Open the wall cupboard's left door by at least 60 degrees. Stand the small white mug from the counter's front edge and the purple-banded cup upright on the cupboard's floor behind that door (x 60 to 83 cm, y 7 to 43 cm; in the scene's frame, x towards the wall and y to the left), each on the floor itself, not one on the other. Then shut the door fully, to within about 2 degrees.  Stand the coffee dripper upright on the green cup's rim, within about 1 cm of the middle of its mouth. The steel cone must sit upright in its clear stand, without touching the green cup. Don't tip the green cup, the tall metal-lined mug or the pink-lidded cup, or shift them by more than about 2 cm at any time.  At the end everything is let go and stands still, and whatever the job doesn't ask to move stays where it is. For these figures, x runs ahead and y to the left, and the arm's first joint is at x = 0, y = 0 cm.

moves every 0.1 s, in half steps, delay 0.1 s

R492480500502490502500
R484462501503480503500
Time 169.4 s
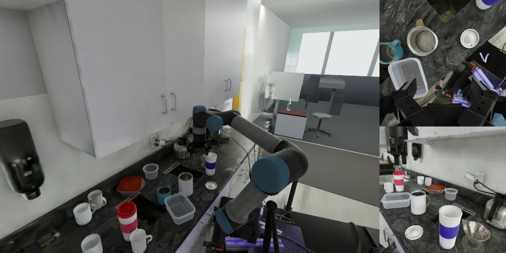C521 R511644497501600501596499527085

R465422503509462506500
R450388504512444509500
R436356505516428512500
R425334504517416514500
R421324504519408518500
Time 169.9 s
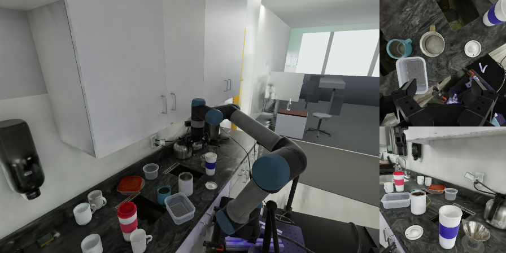C521 R504629498495600507586501551085

R418320503520406523500
R420324501518404529500
R422328500519406535500
R424336500516406540500
R429342499515408544500
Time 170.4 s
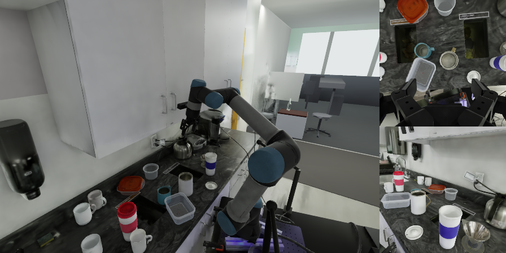C521 R492603498476597510552504585085

R431348499515410546500
R433350500514410548500
R436360501515416546500
R440368501513422544500
R453392502511436535500
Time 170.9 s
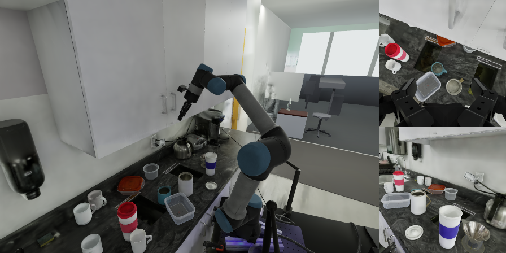C521 R483582498454589501511505599085

R463414502508448528500
R475444503504466519500
R485468503502480511500
R491484502501490506500
R496494501
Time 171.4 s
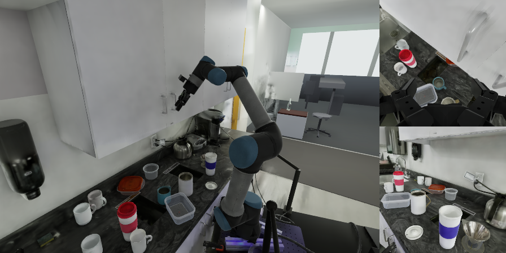C521 R477570498443581492486500599085

hold
hold
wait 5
R480500498
R462498494
R437498490
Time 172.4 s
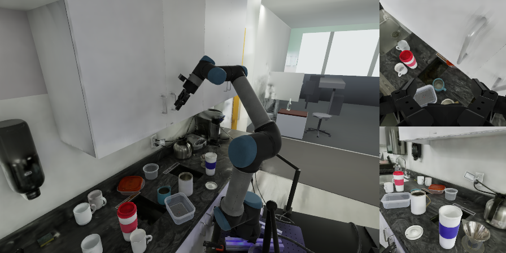C521 R476569498442581491485500599085

R419496487
R421496487
R429496487
R450498485
R468498485
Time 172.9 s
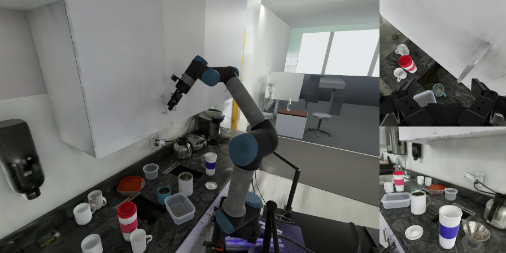C521 R466569497442581491485500599085

R483498484
R493498484
R506498481500502500500
R515498477500506500500
R532498466500512500500
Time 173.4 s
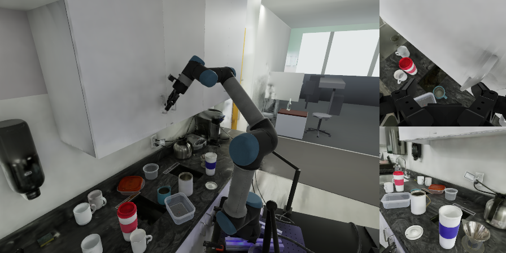C521 R464569495442581491485501599085

R545498454500516500500
R561498437500524500500
R574498424502528500500
R581498409502534500500
R583498397502538500500
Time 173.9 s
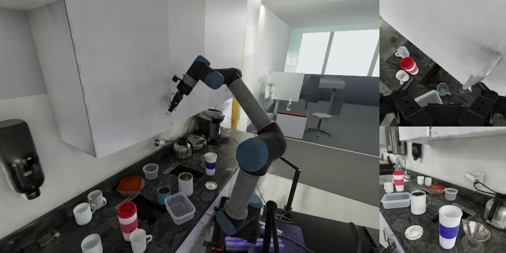C521 R472569487442581497496501600085

R583498389502540500500
R581498382500540500500
R577498378500540502500
R574498375502540502500
R569498372503540507500
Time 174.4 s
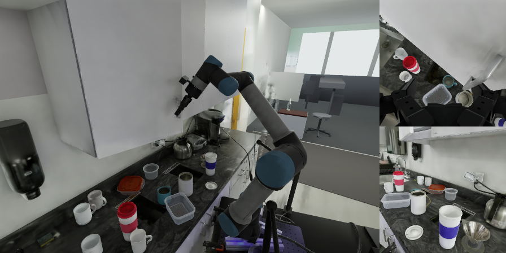C521 R483569472443581508515500599085

R563496370504540511500
R557496369504538517500
R551496366508538522500
R544496364511536527500
R538496363512534531500
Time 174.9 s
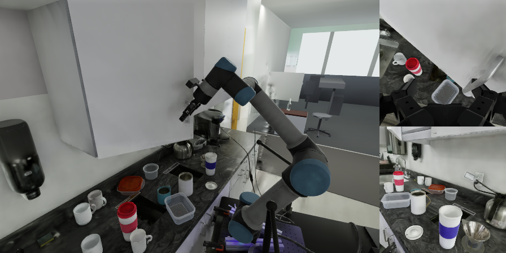C521 R492570451442578524537499593085

R532496362515534536500
R526496360516532538500
R518496359520532541500
R512494357522530542500
R506494356524530540500
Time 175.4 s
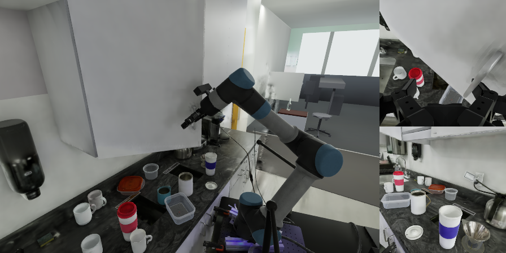C521 R496570431436565541553499585085

R501494355525530538500
R494496358525528536500
R489494361523528534500
R487494372521526527500
R484494386518524522500
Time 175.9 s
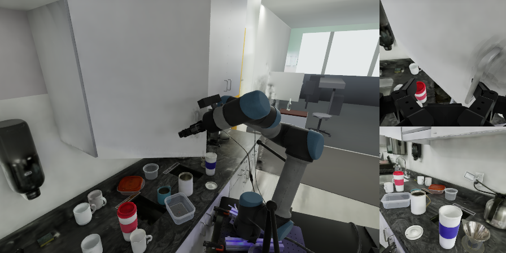C521 R495570411434547559567499575085

R485494407515520517500
R487496426512516513500
R493496449508510510500
R495496468505506505500
R498496481
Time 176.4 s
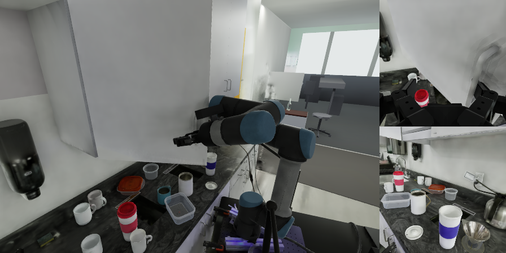C521 R493570399437538568573499568085

R500496490
R501498494
R501498496
hold
hold
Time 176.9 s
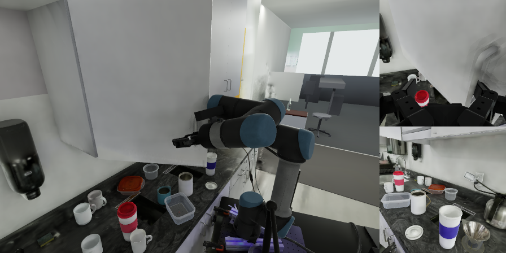C521 R493569398438538568574499568085

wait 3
R515500487
R531500472
R544516456497490495500
R553534446496482491500
R545572444490462479500
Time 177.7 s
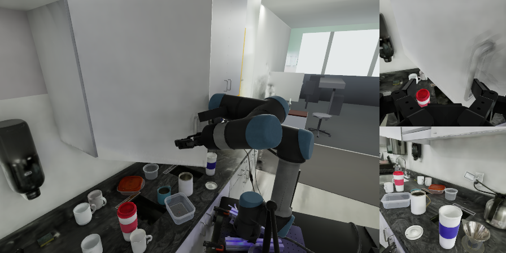C521 R496570394436538567572499569085

R536604446486446468500
R529630451484430462500
R525648452481420455500
R521656451479412455500
R518662453480410453500
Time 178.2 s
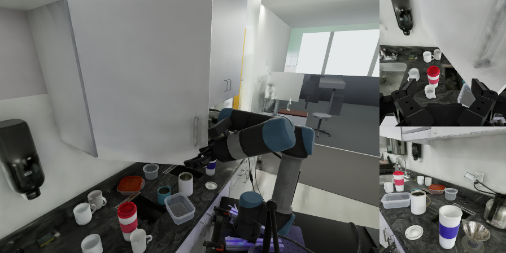C521 R501585387429554546551495586085

R505676456481412457500
R494688460480416459500
R471698473484432470500
R450704487486448479500
R428702503492468490500
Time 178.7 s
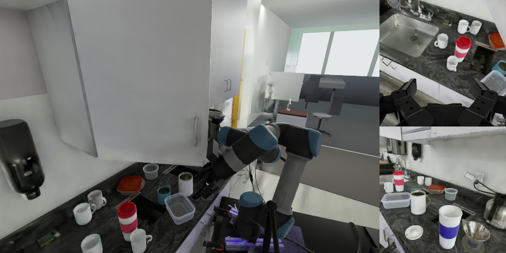C521 R501612381432573509510497599085

R411702514494482499500
R400698528497494503500
R394698535498500508500
R391694550500504510500
R388690562499506512500
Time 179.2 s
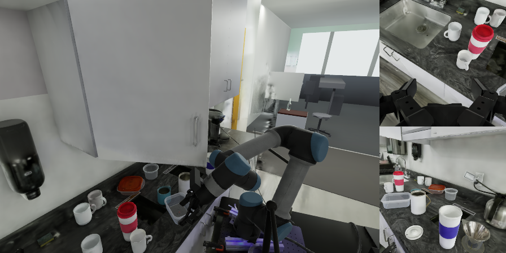C521 R486645383432573500500500600085

R391684581501506516500
R391676597500506518500
R400662605500506518500
R407648609500506518500
R424618594501506515500
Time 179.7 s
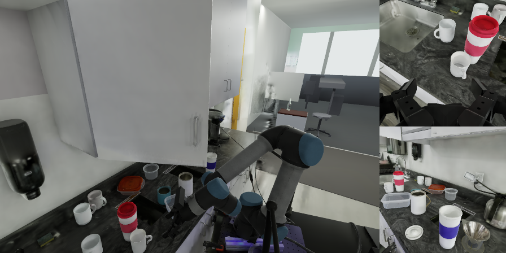C521 R469671395426567502503501600085

R440594577501504513500
R462562553502504509500
R478540534
R490522520
R496514511
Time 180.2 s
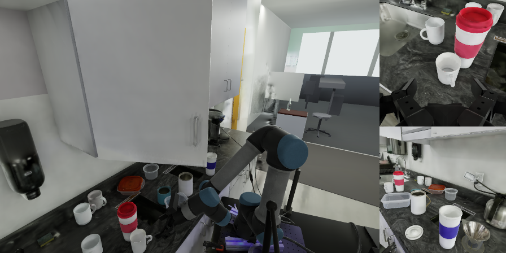C521 R462681404422563504505500600085

R499508506
R501506504
R502504502
hold
hold
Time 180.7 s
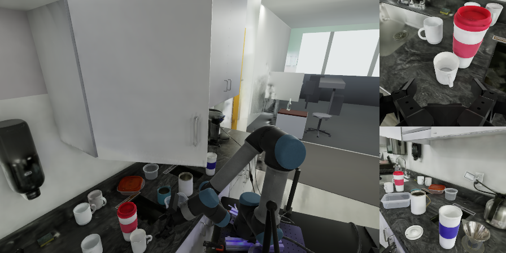C521 R462682405422563504505500600085

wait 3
R488516499
R477534501498504500500
R458566503498506500500
R440592505498510500500
R427608507500512500500
R418618509500514500500
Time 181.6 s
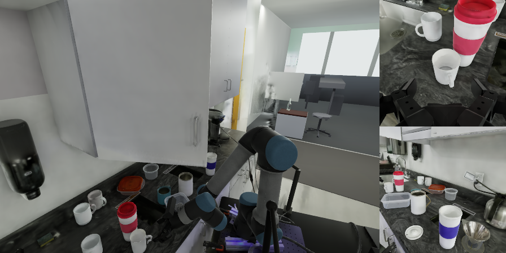C521 R457691405423563506508500600085

R416602511500512500500
R416582511500510502500
R416556511500508502500
R415534512
R422520510
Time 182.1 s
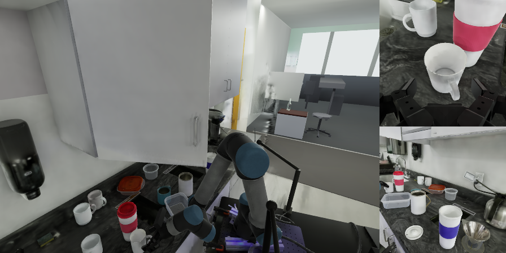C521 R446703407423563510513500599085

R430510510
R449504507
R466502505
R479500502
R487500501
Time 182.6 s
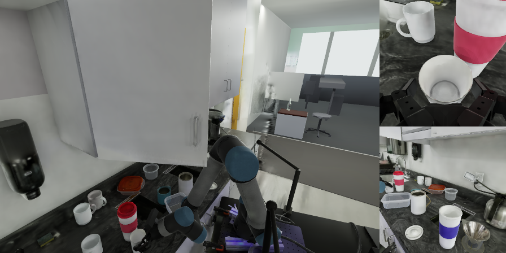C521 R436705408423563511514500599085

R494500501
hold
hold
hold
hold
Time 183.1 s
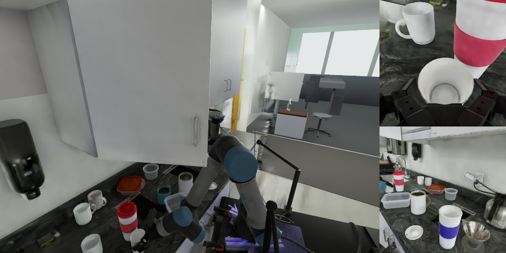C521 R435705408423563511514500599085

hold
R500500500500500500460
R500500500500500500460
R500500500500500500460
R500498500
R506484499500500500460
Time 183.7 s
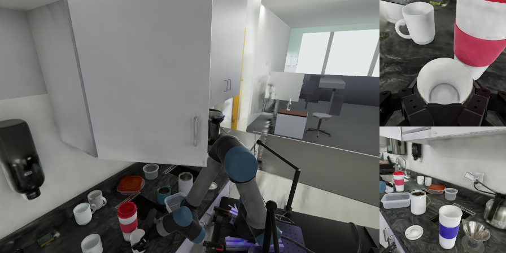C521 R435705408423563511514500599069

R511470498500500500460
R526438504500498500460
R537408510500498500460
R558382535
R575366559500496500490
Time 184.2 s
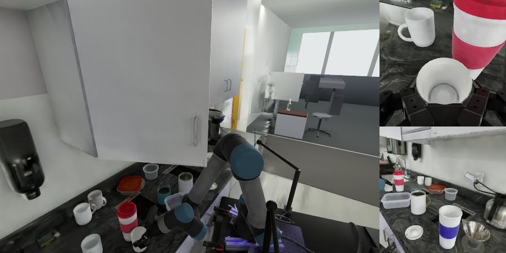C521 R438699409423563510514500599069

R588356584500494500490
R599352603500492500490
R605348613
R608346617
R606342617500500500490
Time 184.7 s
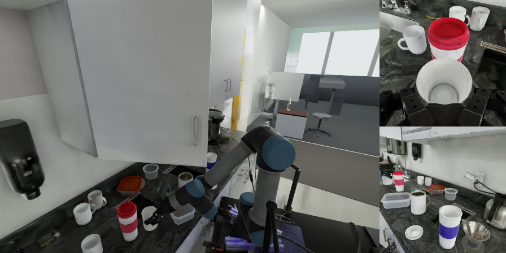C521 R452676423423563508510500599069

R602340616500504502490
R583328608500508502490
R566318600500510502490
R537304586502510502490
R513294574502512500490
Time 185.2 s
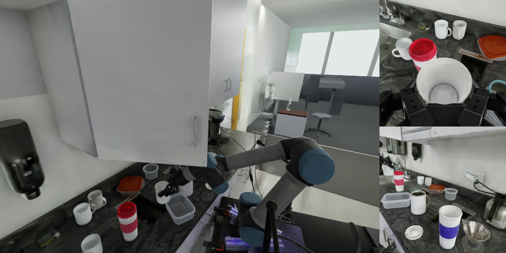C521 R463654438423563509513501599069

R492288564502512500490
R479284559500512500490
R474280556500512502490
R470280555500512502490
R468280554500514502490
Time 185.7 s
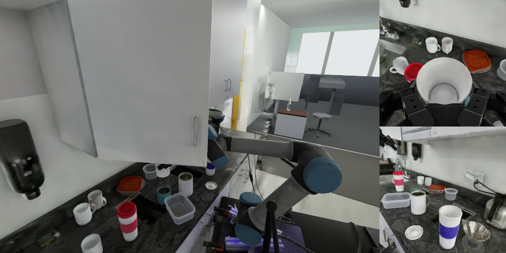C521 R461620449424563515519500598069

R466282554500514500490
R466282554500514500490
R466284554500514500490
R467296550500514500490
R470308547500512500490
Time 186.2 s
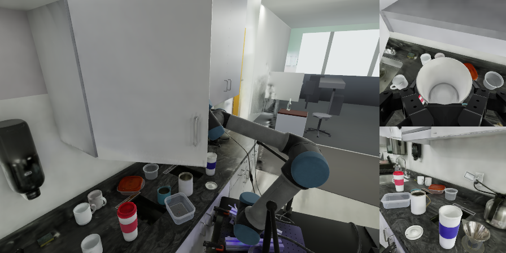C521 R456591456425563519525500597069

R476344538500510500490
R481374531500508500490
R487416522
R493448513
R496472507
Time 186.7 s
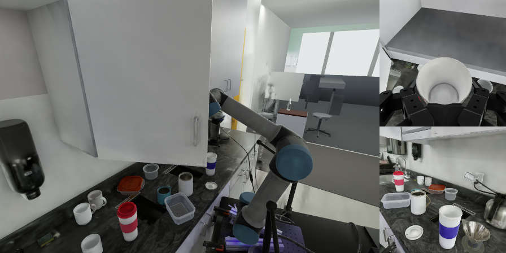C521 R453569462426563523530500596069

R499486504
R502492502
R502496502
hold
hold
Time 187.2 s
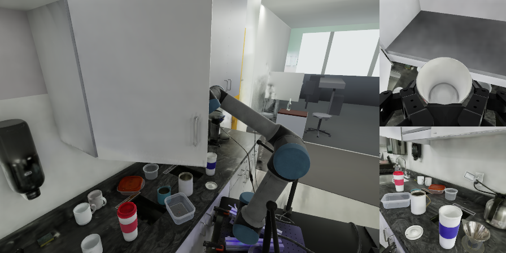C521 R452566462426563523530500595069

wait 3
R479502504
R459504510
R418508521
R383510528
R353514536
R332516541
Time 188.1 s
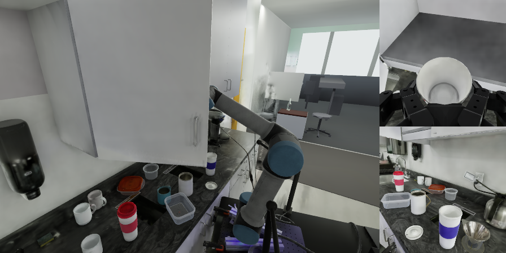C521 R442567466427564524531500595069

R321518543
R314520546
R315520544
R315520544
R341524537
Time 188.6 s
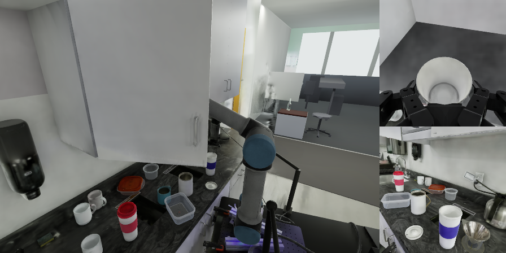C521 R418569472427564524531500595069

R365530530
R404538520
R434544512
R460544504
R478540499
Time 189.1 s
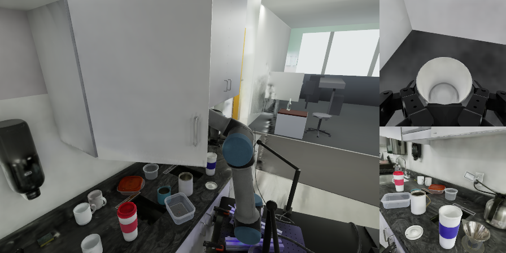C521 R399574477426563524531500595069

R488530497
R493522496
R497514495
R499508496
R499504496502500502516
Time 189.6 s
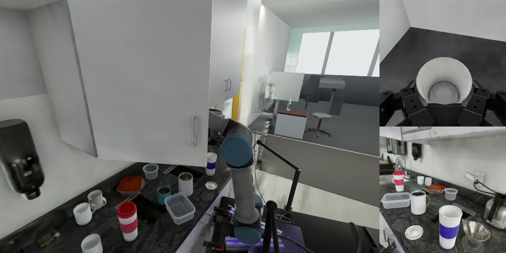C521 R398578477426563524531500595069

R501500496502500502516
R501498496500500502516
R500498498500500500516
R500498498500500500514
hold
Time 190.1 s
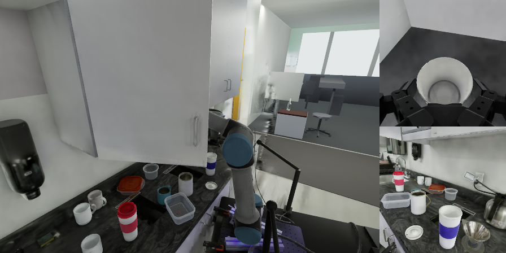C521 R398579477426563524531500595085

hold
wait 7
R522500494
R544496487
R582496479
R614496473500504500500
